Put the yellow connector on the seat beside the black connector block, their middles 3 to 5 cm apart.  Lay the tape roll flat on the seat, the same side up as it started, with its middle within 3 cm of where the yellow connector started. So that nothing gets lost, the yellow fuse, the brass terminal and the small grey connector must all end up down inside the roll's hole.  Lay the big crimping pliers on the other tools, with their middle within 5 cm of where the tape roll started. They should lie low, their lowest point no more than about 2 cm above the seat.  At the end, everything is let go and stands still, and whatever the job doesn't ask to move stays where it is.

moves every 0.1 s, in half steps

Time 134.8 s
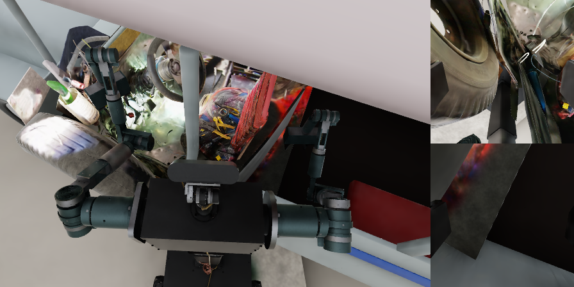C562 R603785394498600503600502499080e611770330 L402726409499600499577501563080e416729375

L504500508502504502500e500500500
L517498529506516504500e502498502
L537494554512532507500e500496502
L560494575519546511500e500494504
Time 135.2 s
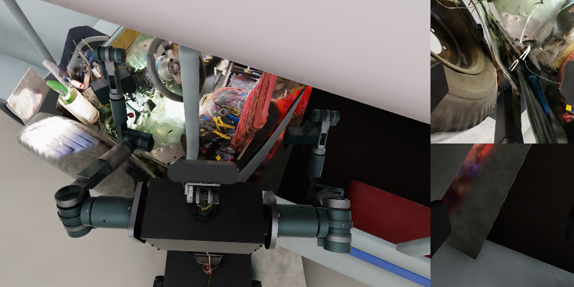C562 R603785394498600503600502499080e610770330 L405725415496600505584500554080e416729375

L586494586523558513500e500494504
L618498588521568513500e500492506
L648510579519574513500e500490506
L671524562517578511500e502490506
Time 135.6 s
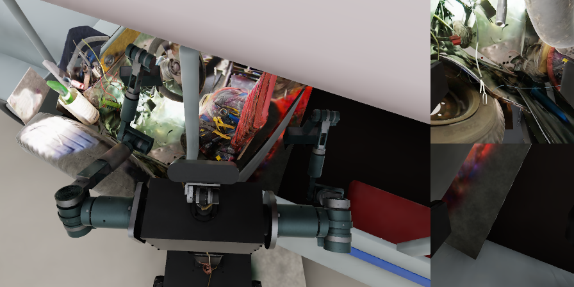C562 R603785394498600503600502499080e610770330 L435725436496596527600504500080e416726377

L688542537510580507500e504488506
L693564507502578506500e504490506
L685582479498572504500e506490504
L670594458494564502500e506492504
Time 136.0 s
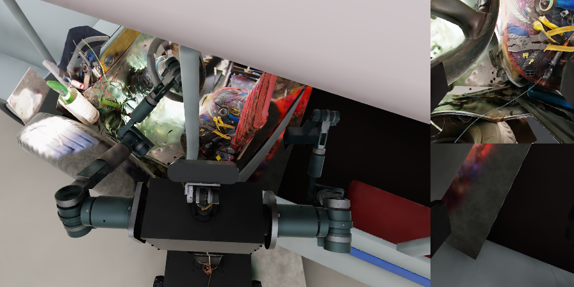C562 R603785394498600503600502499080e610770330 L476739436510595528584507446080e416724378

L647602441488556501500e508492504
L621604432486548501500e506494502
L595596431486538499500e506496502
L569580439488530499500e506498500
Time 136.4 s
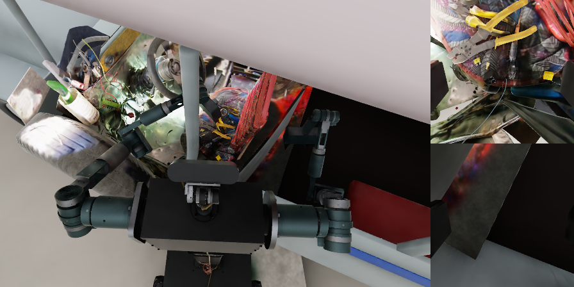C562 R603785394498600503600502499080e610770330 L501759422518597514561500420080e417723378

L544560454490520500500e504498500
L525536473494510500500e504498500
L510514492e502500500
L504502498
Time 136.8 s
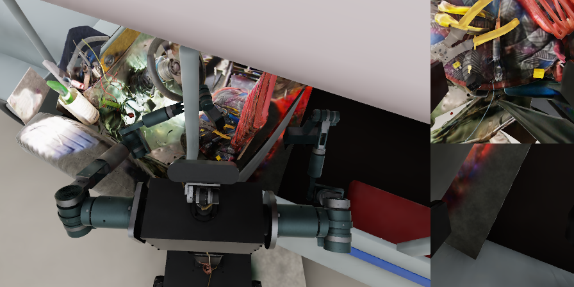C562 R603785394498600503600502499080e610770330 L505766417518598510555498416080e418723378

hold
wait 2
L506524490494502498500e506518492
L508580464484504501500e517558475
L512638427472506503500e530596450
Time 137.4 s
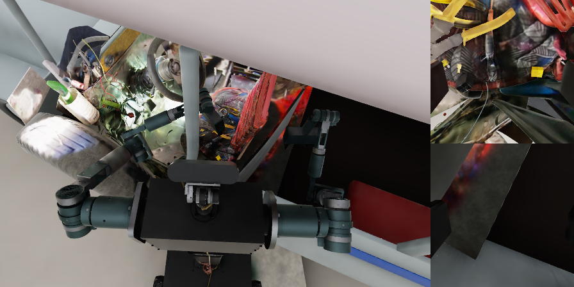C562 R603785394498600503600502499080e610770330 L506778413518598502554492416080e420730375

L515660399466508502500e535610432
L515648391468508502500e531600428
L510598419478504501500e522564449
L506538464490502500500e509526478
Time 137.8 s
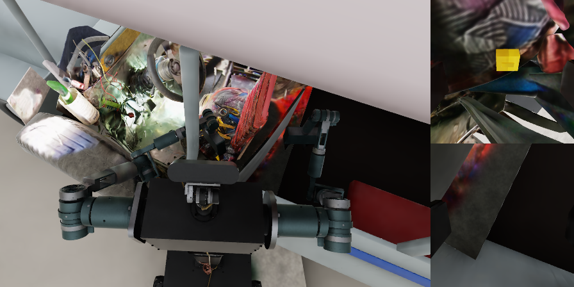C562 R603785394498600503600502499080e610770330 L508803395515597483550477417080e425747363

L502506492
hold
hold
hold
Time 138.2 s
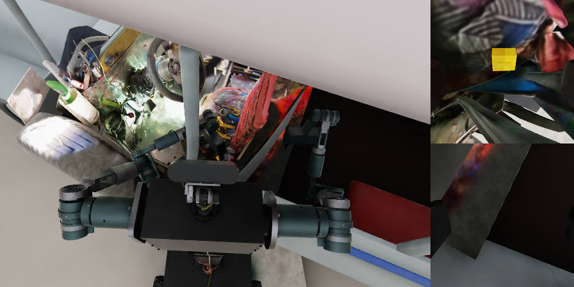C562 R603785394498600503600502499080e610770330 L508804395515597482550477416080e425748363

L504512498500500500460
L508524496500500500460
L506524494500500500474
L504524494500500500489
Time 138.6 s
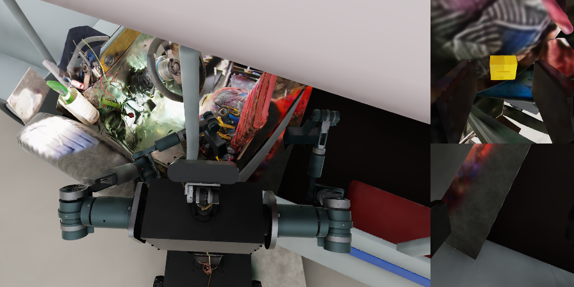C562 R603785394498600503600502499080e610770330 L509807394516597482550477417037e426749362

L504526496500500500495
L504522496
L504518496
L502516496
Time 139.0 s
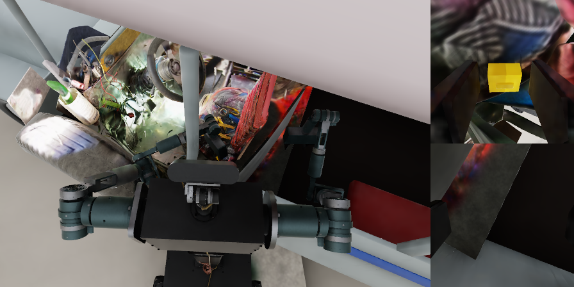C562 R603785394498600503600502499080e610770330 L510812394516597482550477417034e426750361

L502510496
L502506498
L500504500500500500478
L500500500500500500478
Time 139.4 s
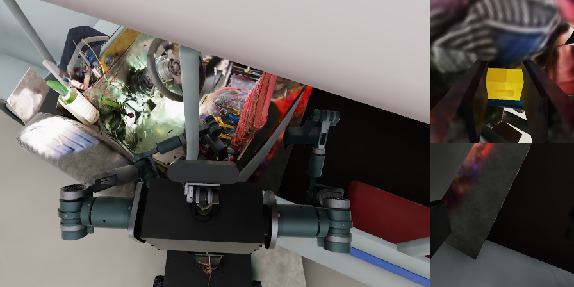C562 R603785394498600503600502499080e610770330 L511812393516597482549476416021e427750360

L500500500500500502491
L500500500500500500492
L500500502500500500492
L500488500
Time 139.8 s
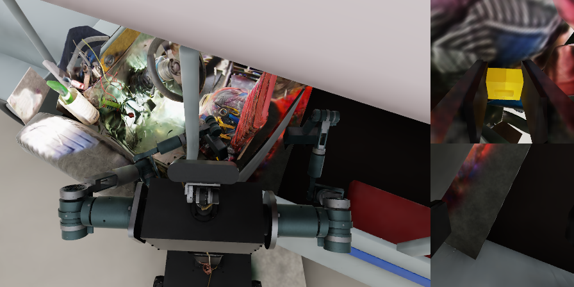C562 R603785394498600503600502499080e610770330 L511812393516597482549477416021e427750361

L500476500
L500472500
L500480500
L500480502
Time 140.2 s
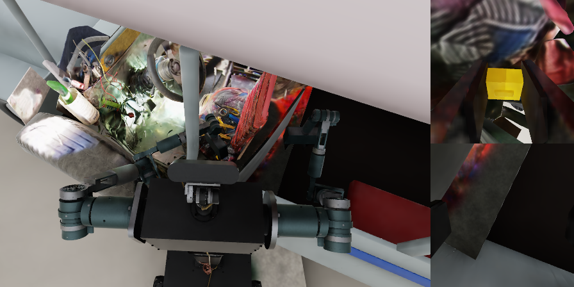C562 R603785394498600503600502499080e610770330 L510808393515597482549477416021e427749361

L500474500
L500472500
L500480502
L500490502
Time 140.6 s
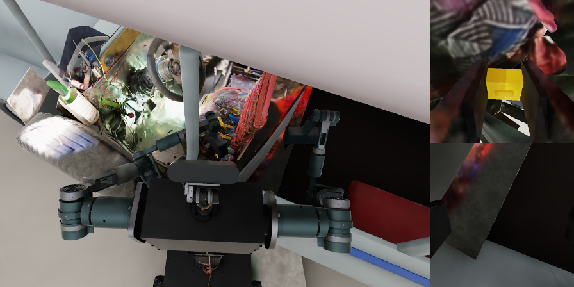C562 R603785394498600503600502499080e610770330 L510804393515597482549477416021e427748362

hold
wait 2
L500502502e500500500
L497504512504508500490e500498500
L489506525510520502490e500498502
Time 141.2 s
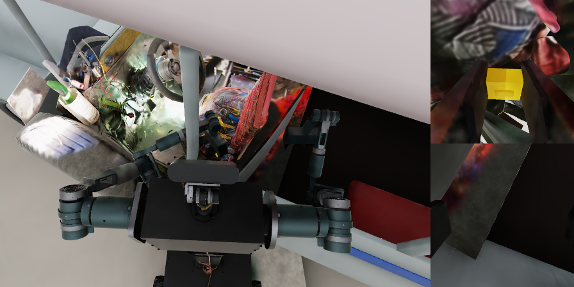C562 R603785394498600503600502499080e610770330 L509804395514598484545479413021e427747363

L484508535516528503490e500496504
L482508543518532503490e498496504
L478508549520538505490e498494504
L475508553520542507490e500494504
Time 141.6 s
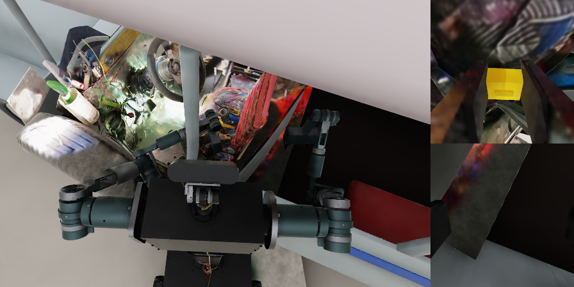C562 R603785394498600503600502499080e610770330 L505805405509599495521493402021e427746363

L473508555520544509490e500494504
L473506557521544511490e500492506
L473502553519544511490e500492506
L472500549517542513490e500494504
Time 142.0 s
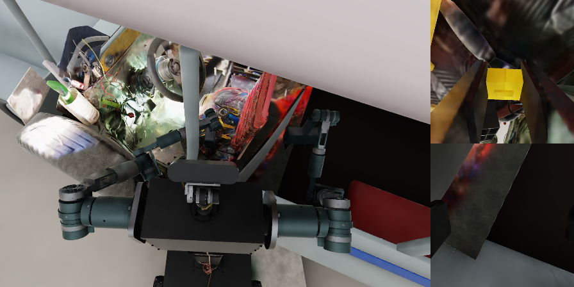C562 R603785394498600503600502499080e610770330 L500806416501600508486508401021e427745364

L476498545515536513490e502494504
L480498537511530511490e502494504
L485498527506522510490e500494504
L491498514504512506490e500496502
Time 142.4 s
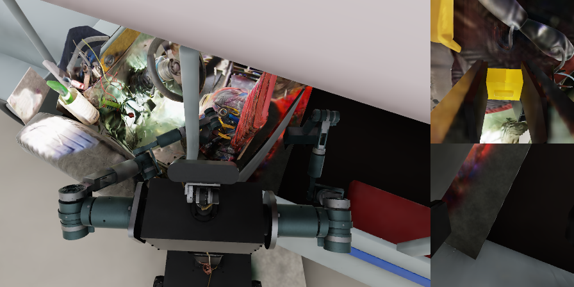C562 R603785394498600503600502499080e610770330 L496806424496599515467513407021e427744365

L496498506e498500500
hold
hold
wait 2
L502512502500498498490
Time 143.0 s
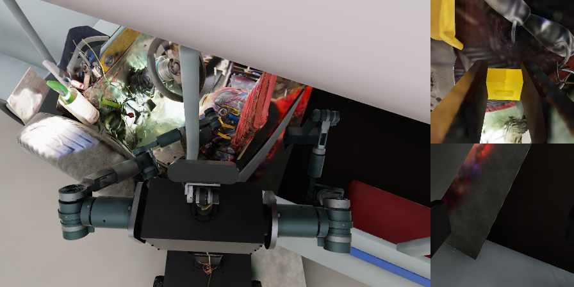C562 R603785394498600503600502499080e610770330 L496806424496599516466514407021e427744365

L504524504500494496490
L502528502500494498490
L502524502500494498490
L500518500
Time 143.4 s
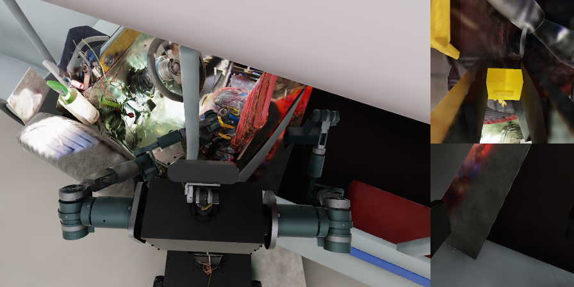C562 R603785394498600503600502499080e610770330 L496810425497599517469515406021e427745364

L500514500
L500510500
L500506500
L500502500500500500514
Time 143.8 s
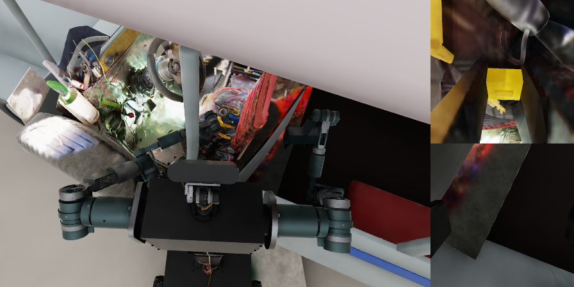C562 R603785394498600503600502499080e610770330 L496813425497599517470515406021e428745364

L500500500500500500509
hold
hold
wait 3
L500488498
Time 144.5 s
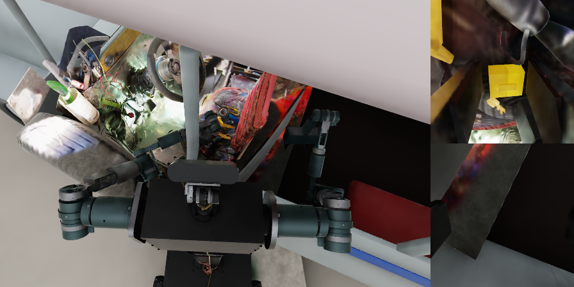C562 R603785394498600503600502499080e610770330 L496812425497599516470515406030e428745364

L500476496
L502474496
L502480496
L502480498500500500540
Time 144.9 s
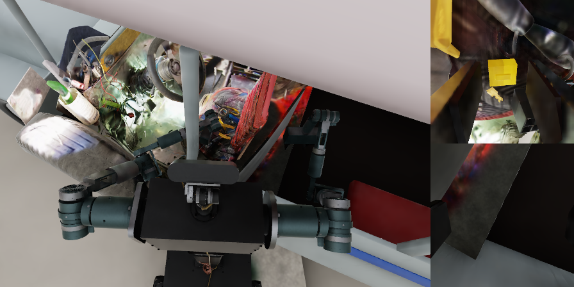C562 R603785394498600503600502499080e611770330 L496808424496599516469514406041e427745364

L502474498500500500540
L502470498500500500529
L500480500500500500510
L500492502
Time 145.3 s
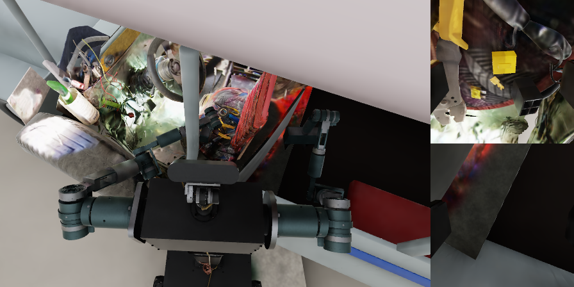C562 R603785394498600503600502499080e611770330 L496803424496599516469514406080e427743365

hold
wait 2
L506498508502496496500e498500500
L524494533507488484500e496496504
L543486566513476471500e494492508
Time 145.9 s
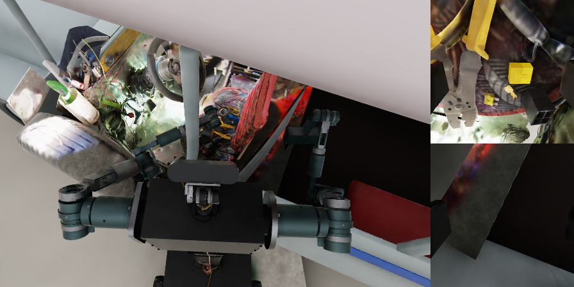C562 R603785394498600503600502499080e611770330 L500802426502598519474519405080e427743365

L552476590516466461500e495486512
L555464601518464453500e491484512
L551454602516466453500e491484512
L541448596514468457500e495482512
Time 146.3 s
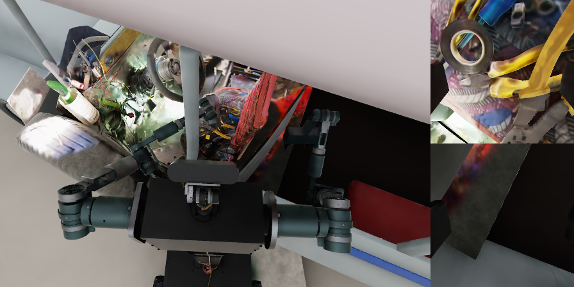C562 R603785394498600503600502499080e611770330 L513793450530588536512534407080e426740368

L530452577510474465500e494486510
L516470547505484478500e496492506
L505490516502494492500e498498502
hold
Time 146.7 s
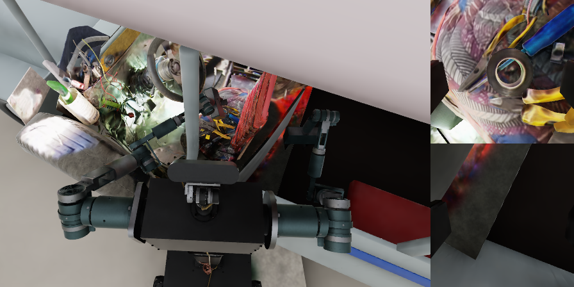C562 R603785394498600503600502499080e611770330 L516788458538582543527535410080e425738369

hold
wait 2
L500512502
L500524504500496498500
L500528504
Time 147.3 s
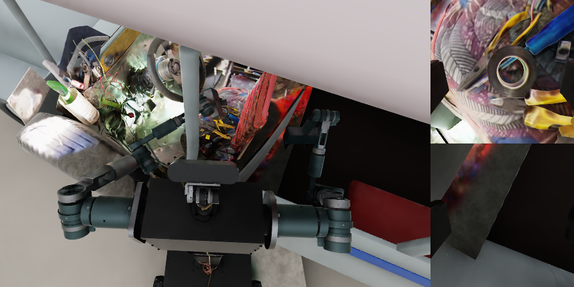C562 R603785394498600503600502499080e611770330 L516791460538582544529535411080e425739369

L502528502500496498500e494498504
L502520502e490496506
L502520502502498500500
L500524506502496498500
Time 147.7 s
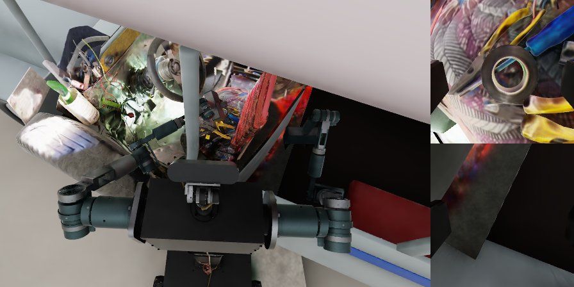C562 R603785394498600503600502499080e611770330 L517794460538581545531535412080e425738369

L500530502500496498500
L502528502500496498500
L502520502
L506520506
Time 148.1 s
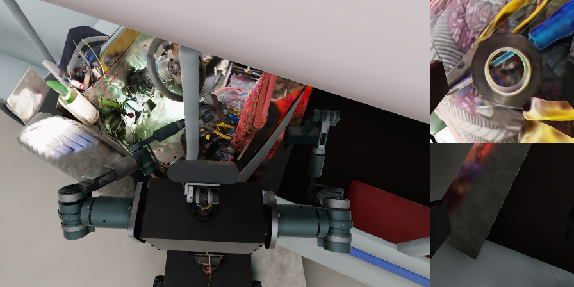C562 R603785394498600503600502499080e611770330 L516801461537580546534535413080e426739368

L510522509
L508516508
L506512508
L508514508
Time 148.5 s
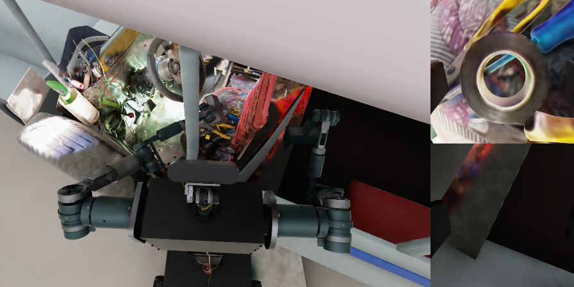C562 R603785394498600503600502499080e611770330 L518805463537580546534535413080e430737368

L506508506
L504502502
L502500502500500500473
L500500500500500500473
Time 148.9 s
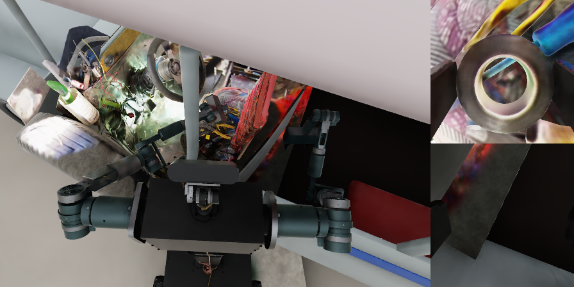C562 R603785394498600503600502499080e611770330 L518806464537580546534535413062e432735368

L500500500500500500491
L500500500500500500493
L500500500500500500493
L500500500500500500493
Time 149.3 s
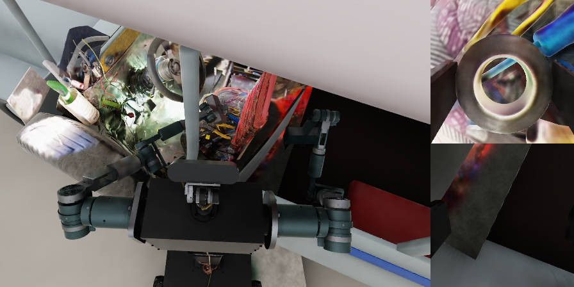C562 R603785394498600503600502499080e611770330 L518806464537580546534534413061e432735368

L500488500
L500476500
L500472500
L500480502
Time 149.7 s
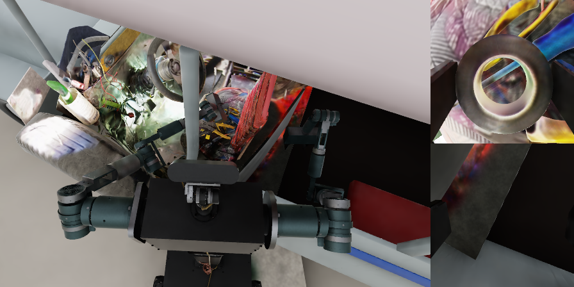C562 R603785394498600503600502499080e611770330 L519802463537581546534535412061e431735369

L500480502
L500474500
L500470500
L500470500
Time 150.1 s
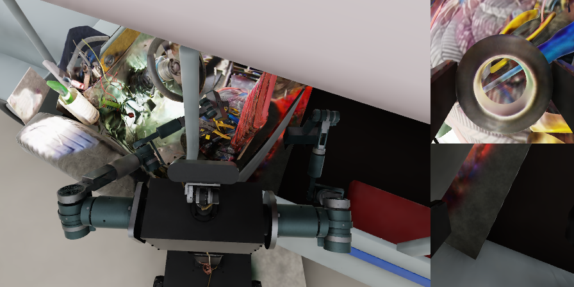C562 R603785394498600503600502499080e611770330 L519796463537581546533535412061e429735370

L500472502
L500474502e489488511
L500472500e489488511
L498470502
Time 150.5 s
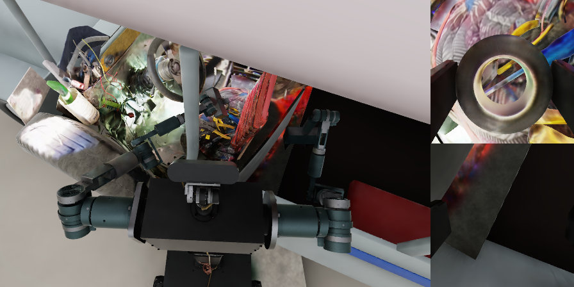C562 R603785394498600503600502499080e611770330 L519791463537581546534534412061e428733371

L500472502
L500472502
L500470500
L500472500
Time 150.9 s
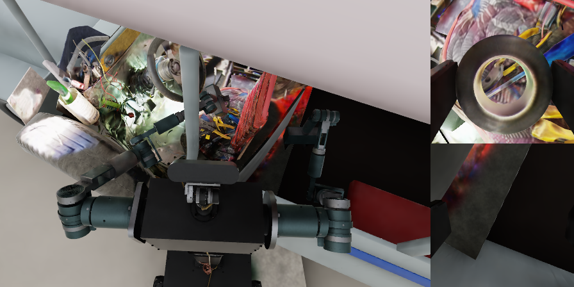C562 R603785394498600503600502499080e611770330 L519785463537581546533535412061e427731372

L500484502
L500496502
hold
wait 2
L498502496e498502500
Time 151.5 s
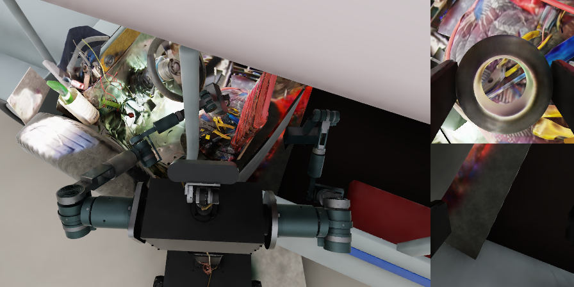C562 R603785394498600503600502499080e611770330 L519783463537580546534535412061e427731372

L497510486496506502490e498504500
L493522474492512506490e498504500
L490530460489518511490e496506498
L489534448485524511490e494508498
